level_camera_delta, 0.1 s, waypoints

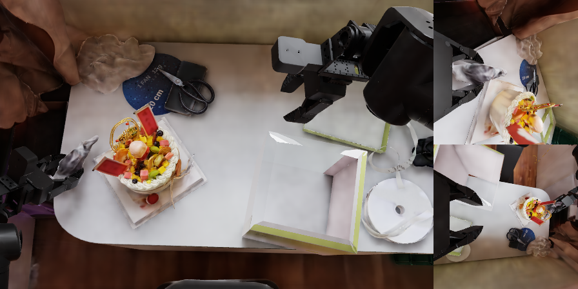R 148 691 306, -34 94 -1, -3 0 100, 55. L -381 943 238, 44 71 55, 78 0 -62, 51. Camera 992, 0 95 30, 100 0 0

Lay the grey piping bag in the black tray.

R499501500500500500501 L488494506498490501459
